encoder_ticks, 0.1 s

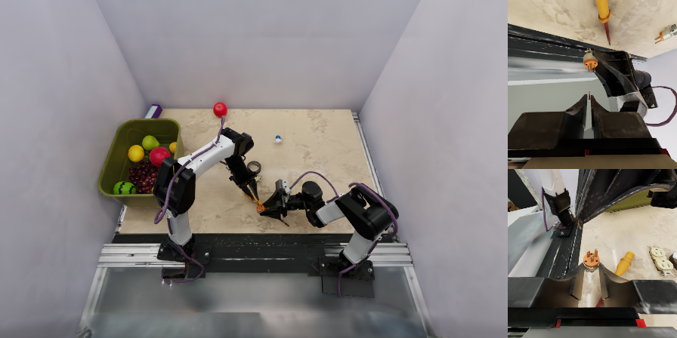R joints 39 101 23 68 -57 1, 173 19 95, -11 99 -10, 98 9 -18, 32. L joints -30 105 86 -83 37 -61, 182 52 178, -45 -45 -77, 59 -80 11, 3. Camera -163 31 953, 51 4 -86, 9 -100 1
2491,3201,2313,2819,1398,2061,32,1710,3238,3027,1107,2472,1359,3

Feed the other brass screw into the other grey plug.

2510,3227,2339,2883,1342,2007,0,1710,3239,3025,1108,2467,1362,0
